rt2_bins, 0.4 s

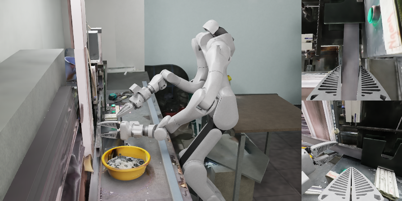R 555 47 144, 78 37 -50, 43 -90 0, 0. L 655 192 130, 98 -22 -1, 0 4 -100, 50. Camera 546 1784 871, -10 -93 -34, -99 11 0

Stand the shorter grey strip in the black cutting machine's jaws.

0 128 128 128 128 128 128 255 126 128 128 129 128 128 116
